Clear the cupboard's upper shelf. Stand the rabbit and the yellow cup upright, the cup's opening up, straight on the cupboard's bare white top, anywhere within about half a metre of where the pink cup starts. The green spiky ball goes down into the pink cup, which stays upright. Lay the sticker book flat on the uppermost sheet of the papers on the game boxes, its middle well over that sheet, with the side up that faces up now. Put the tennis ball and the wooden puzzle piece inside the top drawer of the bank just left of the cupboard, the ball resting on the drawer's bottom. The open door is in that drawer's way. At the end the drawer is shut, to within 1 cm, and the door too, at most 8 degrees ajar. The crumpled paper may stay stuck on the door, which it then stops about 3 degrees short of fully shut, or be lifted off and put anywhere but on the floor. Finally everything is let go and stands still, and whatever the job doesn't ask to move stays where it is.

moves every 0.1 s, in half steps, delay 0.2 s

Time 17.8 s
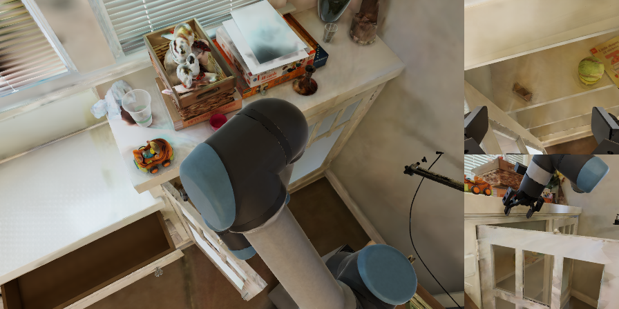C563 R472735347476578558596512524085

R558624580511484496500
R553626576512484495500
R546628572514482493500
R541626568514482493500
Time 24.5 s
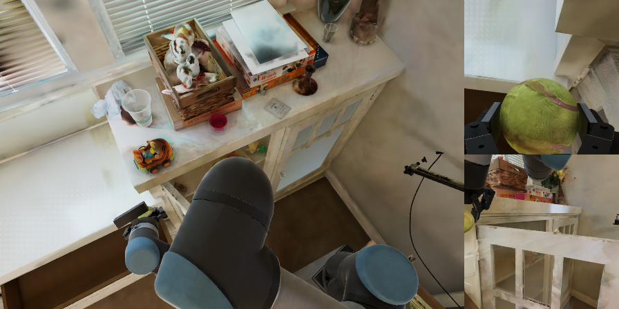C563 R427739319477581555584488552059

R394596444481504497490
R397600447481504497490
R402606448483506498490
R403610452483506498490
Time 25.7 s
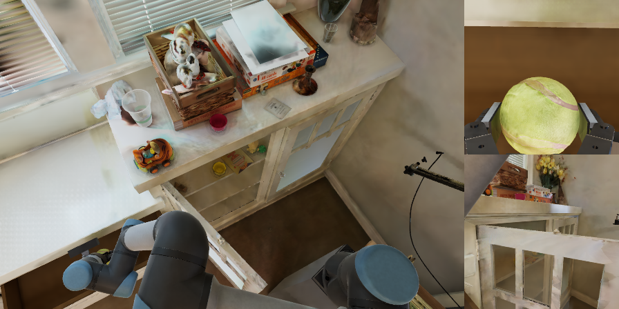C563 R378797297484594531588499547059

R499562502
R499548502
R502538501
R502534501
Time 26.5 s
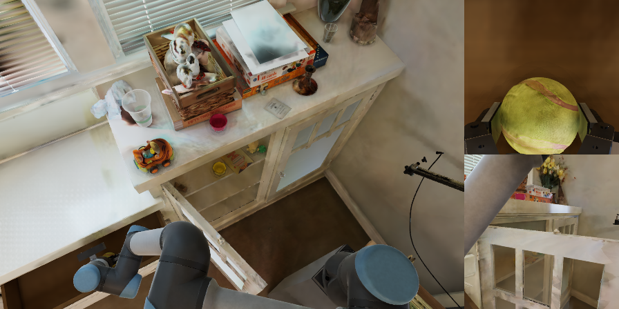C563 R376816297485594531589499547059

R502504501
hold
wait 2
R502500501499500502526
R502500501499500502526
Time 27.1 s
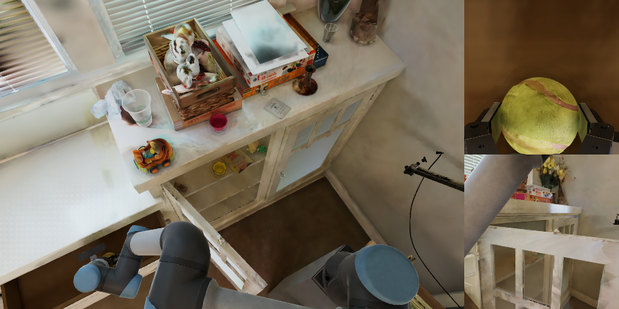C563 R376816297485594531589499547059

R504486495500500500526
R502468491500500500515
R505448486
R505436483
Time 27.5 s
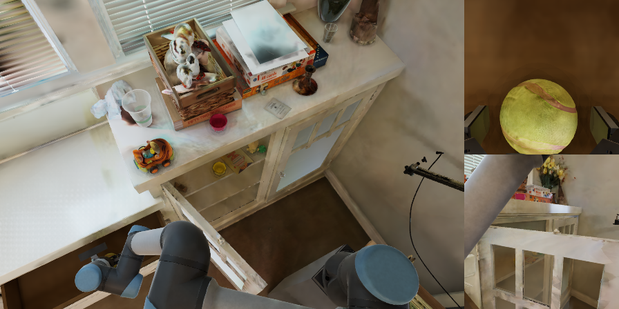C563 R377816297485594531589499547084

R503436481
R500442484
R498464490
R495478496
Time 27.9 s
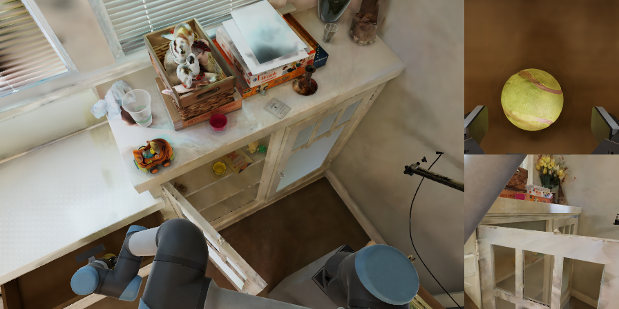C563 R379807294485594530588499547085

R493490499
R493490499
R493490499
R496494499
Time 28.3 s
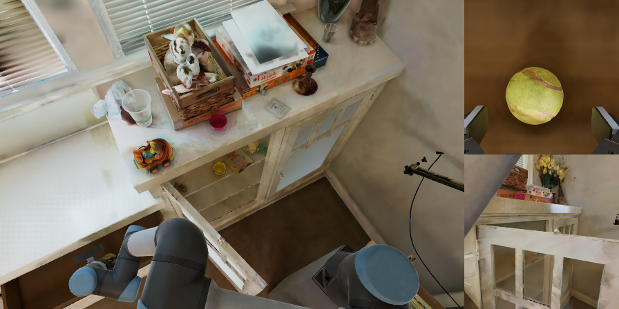C563 R379805293485594530588499547085

R498496499
hold
hold
hold
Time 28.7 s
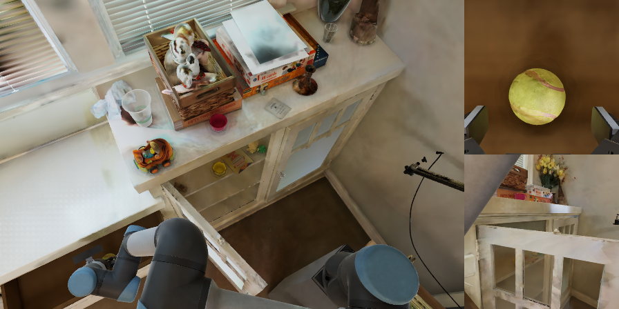C563 R379804293484594530589500547085

hold
R500472500500500500495
R502444501500500500495
R518408513504500501495
R534394522506498502500
R558382537512498505500
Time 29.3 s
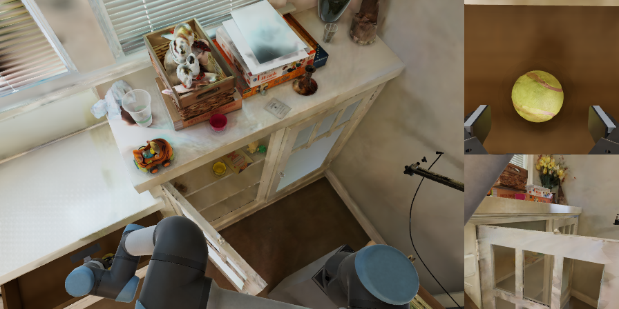C563 R379797293484594531589500547080

R568376547512496508500
R583380554515496510500
R584382558515496510500
R592390559516498512500
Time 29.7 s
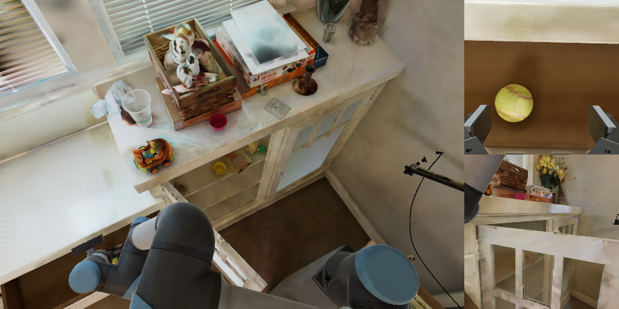C563 R389776299480591537588500548080

R592392562516498512500
R599400563515498513500
R602402566515500513500
R608410568515500513500
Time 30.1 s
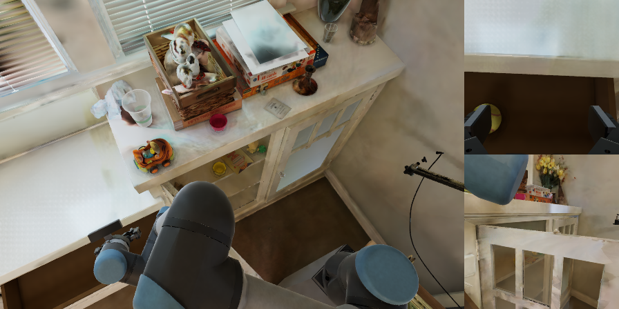C563 R406756310473585545587502550080

R608414571515502513500
R614428574515502513500
R617436576514504515500
R624454580512504513500
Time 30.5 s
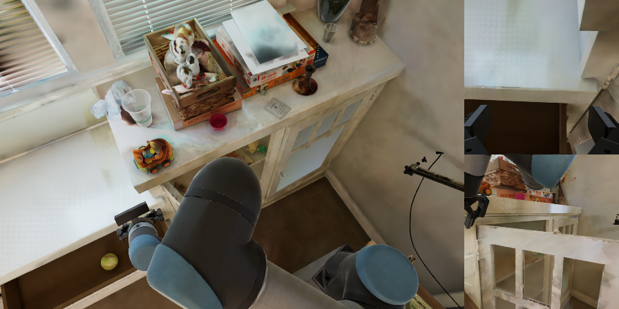C563 R425739322466578553587505550080

R626466581509506514500
R630490582509506511500
R627506583508508509500
R626540581506506505500
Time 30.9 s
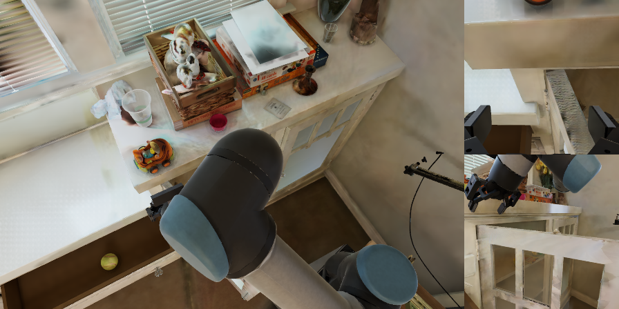C563 R447730336461570560588509547080

R620560579505506504500
R609590572504504498500
R599604569
R582622564502500494500
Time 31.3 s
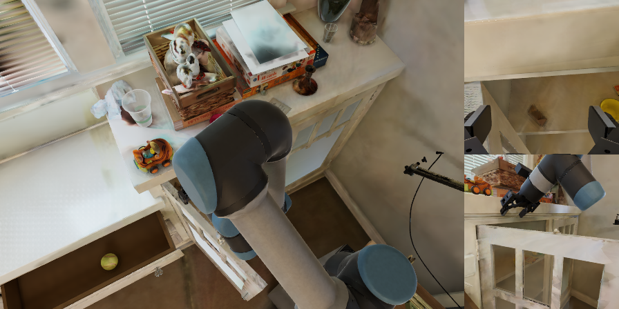C563 R469736351460565565589511544080

R573628562504500495500
R560636559507498495500
R555640559508498497500
R543640557510498495500
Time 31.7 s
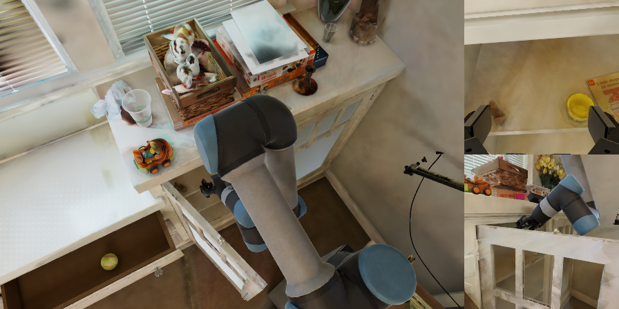C563 R484756364462564567590507544080

R537638554510498495500
R527624548508498497500
R521610543507498498500
R508582534
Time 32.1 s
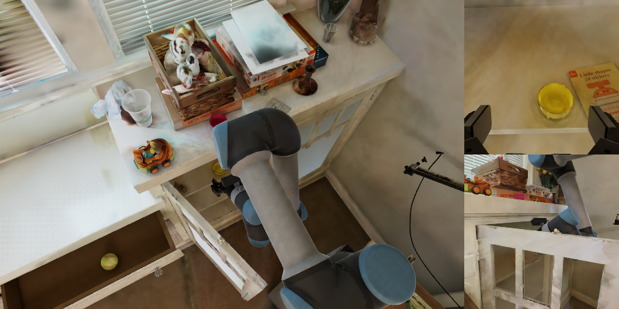C563 R491780375462560571589503545080

R502564528501498498500
R498536514
R503522503
R504510493
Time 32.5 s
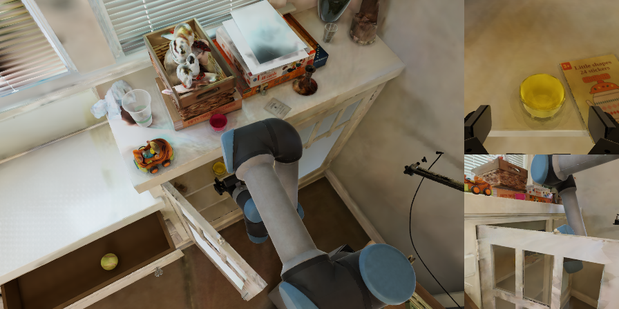C563 R492793382462557572589501546080

R502510494
R502508494
R502508494
R502506494
R503504497
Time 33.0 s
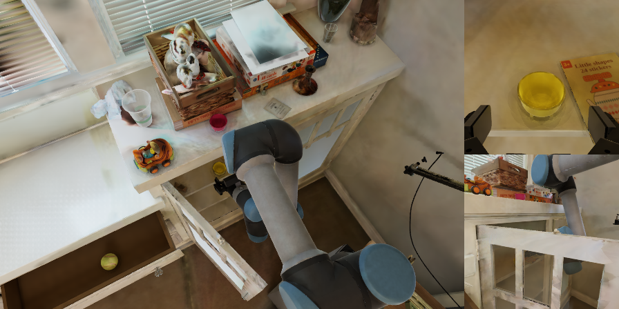C563 R492795382462558572589501546080

hold
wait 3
R491512516503500500500
R484524534
R475536553
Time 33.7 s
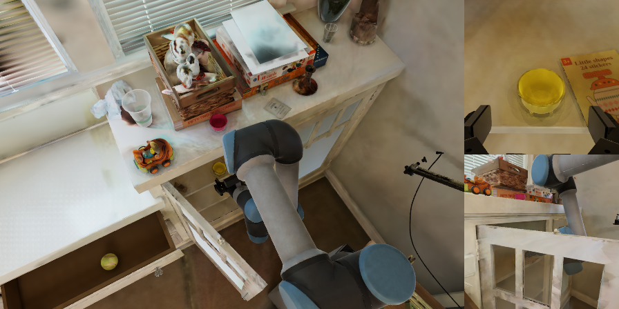C563 R492795382462558572589501546080

R474542557
R474540554
R476536545
R482524532
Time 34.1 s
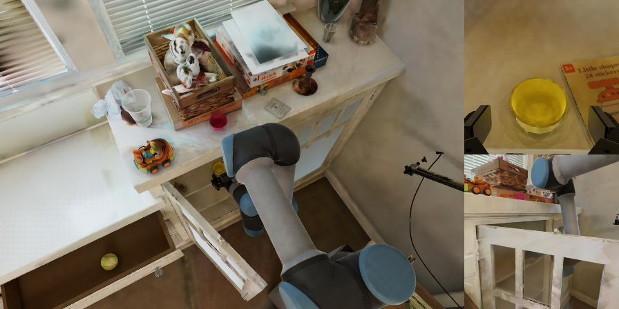C563 R488802391462557573589500546080

R487520523
R492510512
R496506505
hold
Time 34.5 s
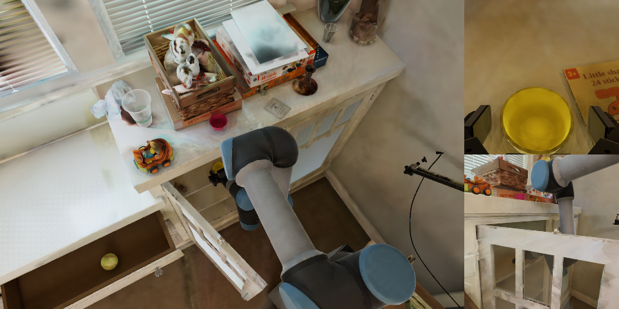C563 R485806397462557573589500546080

hold
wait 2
R499500502501502498464
R500500500501502498464
R500500500500500500466
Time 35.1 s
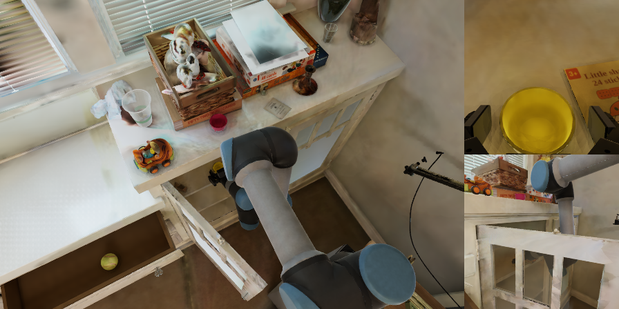C563 R485807397462557573589500546079

R501500498500500500482
R500500500500500500489
R500500500500500500489
R500500500500500500489
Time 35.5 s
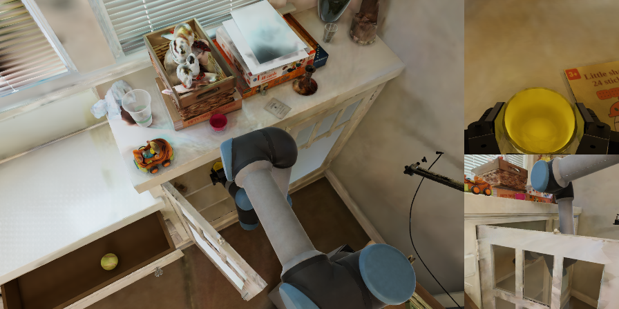C563 R485806397462557573589500546055

hold
hold
hold
hold
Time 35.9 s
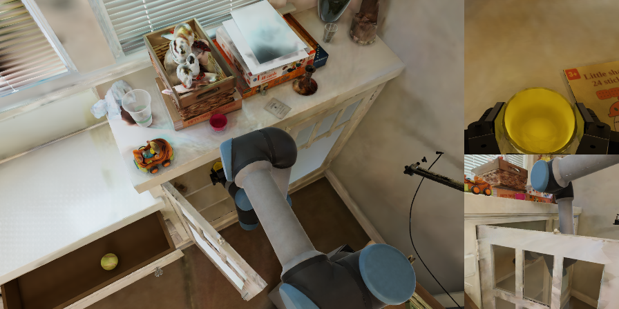C563 R485806397463557573589499546055

R504482493
R506464487
R519450463
R528450447
R534438431
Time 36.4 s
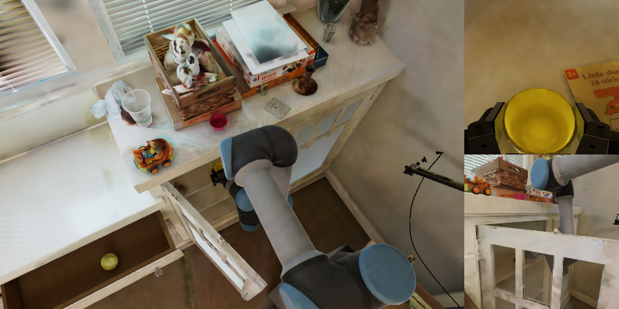C563 R486803395463557573589500546055

R530424430500504500490
R525396429498506499490
R520378429497508497490
R510362437497508497490
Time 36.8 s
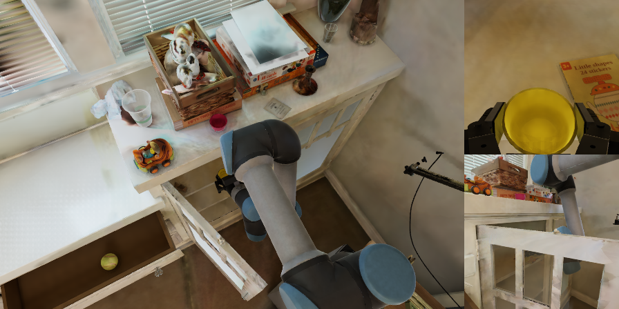C563 R492793382464558573589500545055

R505358443497510497490
R500354449498510499490
R500354452498510499490
R494352458498508499490
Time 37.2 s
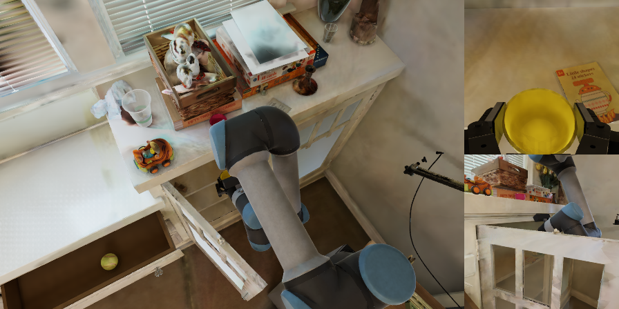C563 R494769370469561573592499540055

R493350459498508499490
R488348465501506498490
R487348470501506498490
R479350481503506500490
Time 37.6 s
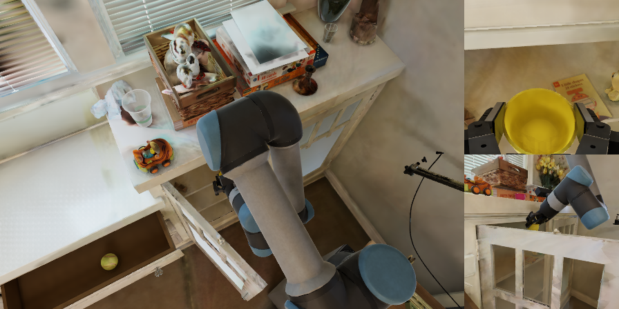C563 R494744361474563573594498535055

R475350489504508501490
R465364506507508504490
R460378521507506504490
R452406543506506505490
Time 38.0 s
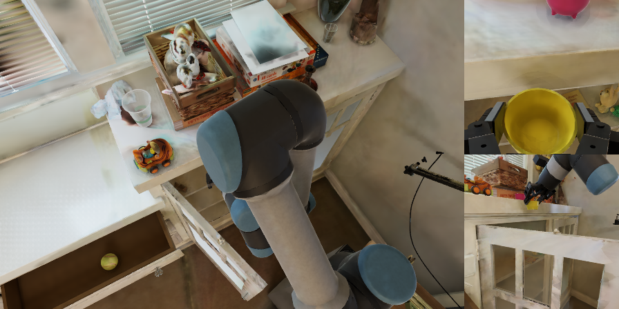C563 R490717358477562575595497531055

R447420557506506505490
R446454567506506505490
R450474568505506504490
R459508562
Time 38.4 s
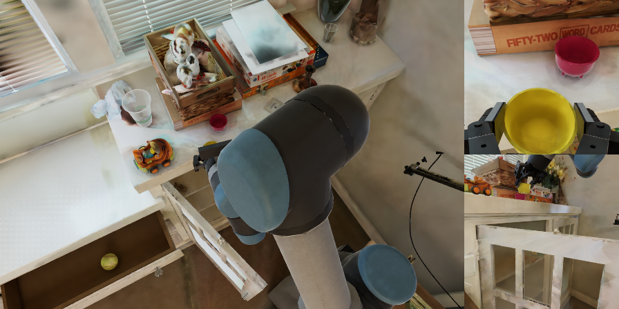C563 R481702366479559578596499527055

R467526556
R478540537
R486538525
R494530510
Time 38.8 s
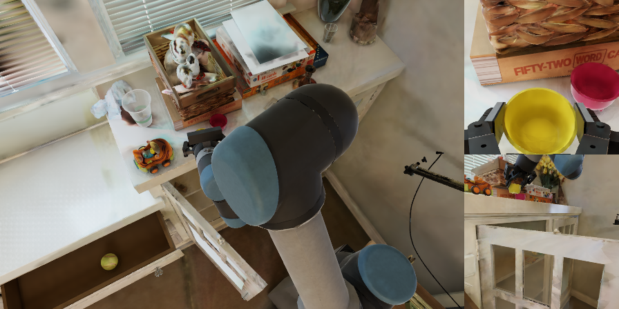C563 R474703377480558579597500525055

R498524506
R500512503
R500504503
hold
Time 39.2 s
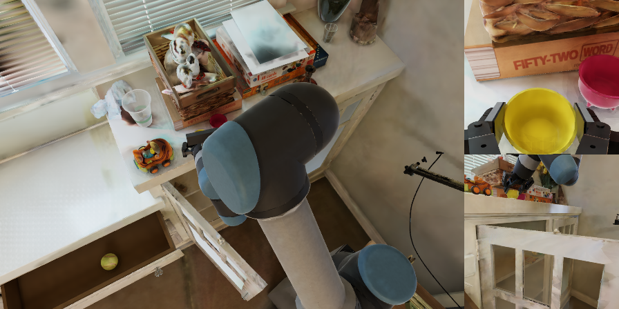C563 R473709378480558579597500525055

hold
hold
R499498502503500500517
R500498500502500501517
R503494487500500500517
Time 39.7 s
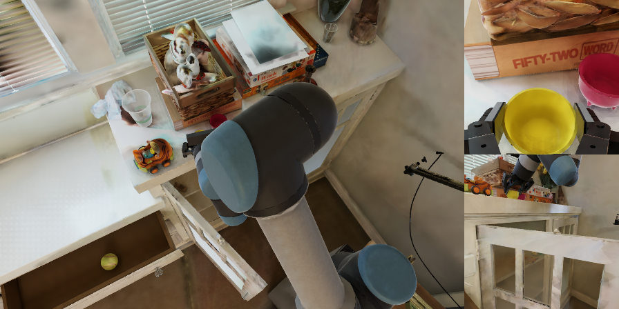C563 R473709379480557579597500525055

R507490474500500500507
R510480455
R512474447
R511472448
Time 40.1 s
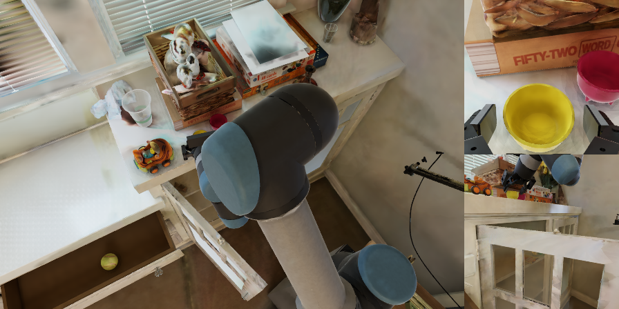C563 R474709376480557579597499525072

R510476458
R506484476
R502492489
R500494497
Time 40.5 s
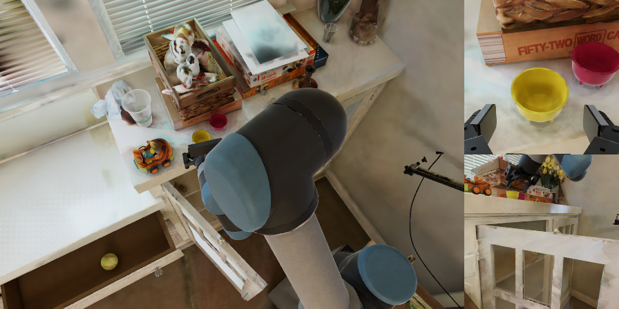C563 R476705368480557580597499525072

R498496499
R500496500
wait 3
R517510480496496499500
R534520461490494496500
R559546454487496491500
R570564460486498488500
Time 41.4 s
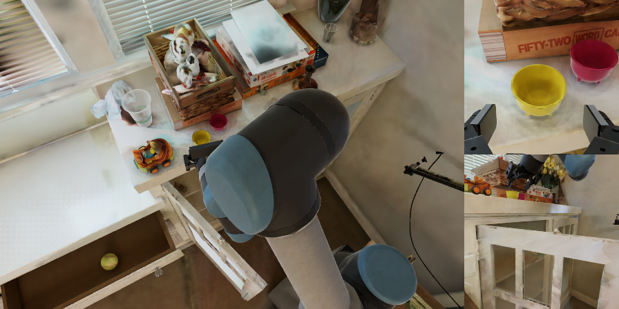C563 R478705365479558579597499526072

R578596481488504484500
R579614498489508482500
R575628524495516482500
R572632537498520485500
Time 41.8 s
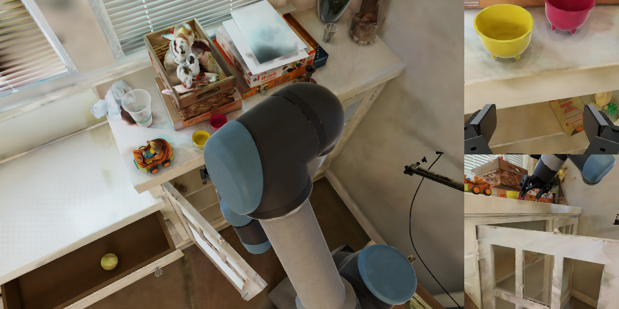C563 R490718359484566574596494526072

R562632554504524490500
R558630562507526492500
R550626573513528498500
R548626579517530502500
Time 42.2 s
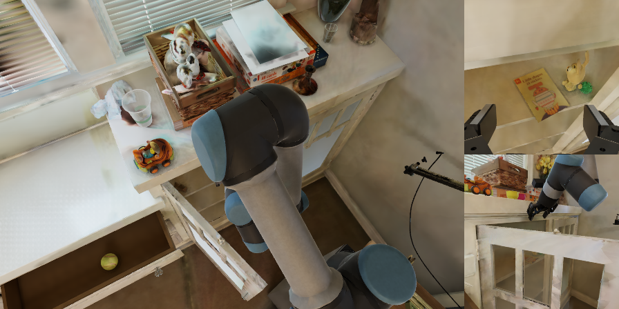C563 R502741366499567575598486514072

R544622586522530506500
R542620588523532507500
R540614591525530508500
R537610591525530511500
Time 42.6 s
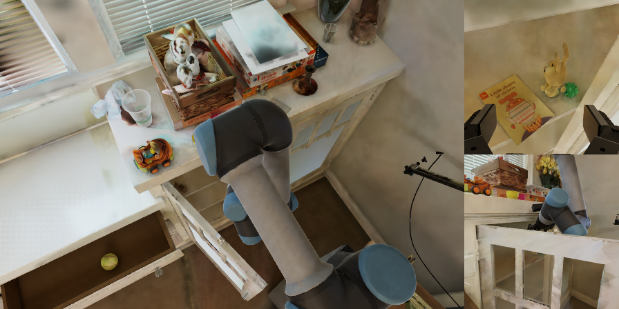C563 R510763382513558581599487494072

R532594584523524510500
R527582575519522509500
R522560557512514505500
R520548547507510504500
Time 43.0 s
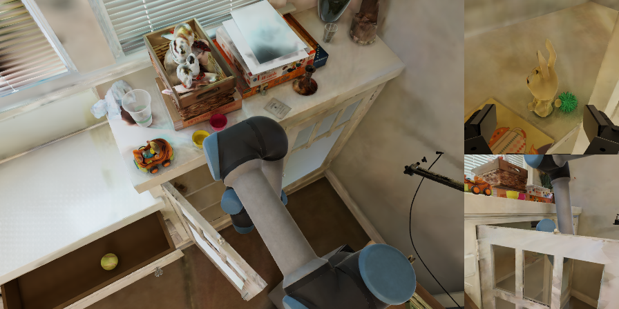C563 R516781398524546586597496475072

R513526525
R508516509
R504506495
R503506497
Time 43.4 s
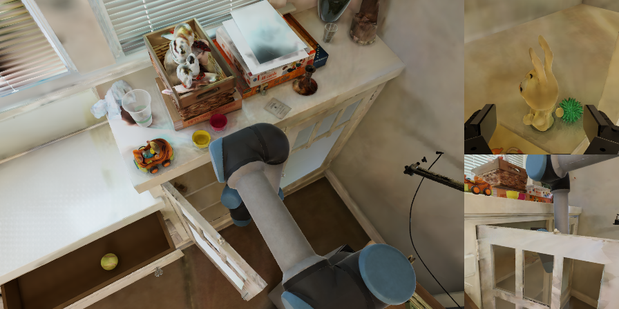C563 R518787406528542587595500470072

R503504497
R501504498
hold
hold
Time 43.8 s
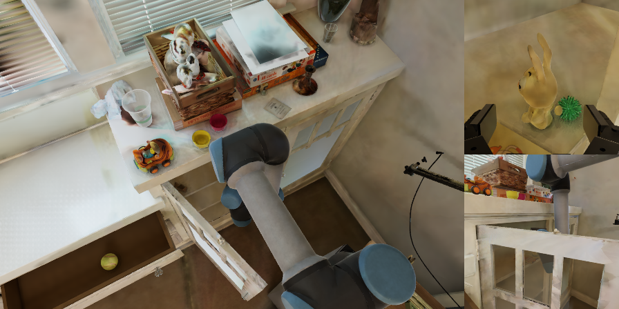C563 R519788406528542586595500469072

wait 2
R504510520
R510520540
R515530564
R517534571
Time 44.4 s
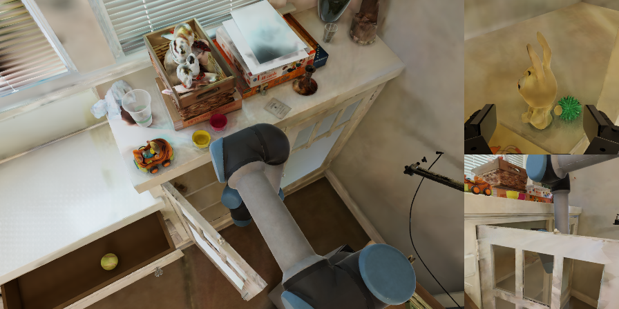C563 R519789407528542586595500469072

R518532567
R516528557
R512520540
R509514532
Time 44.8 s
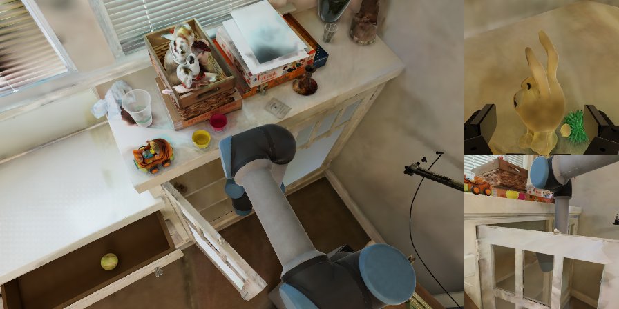C563 R522795419528542586595500469072

R505508515
R502504507
hold
hold
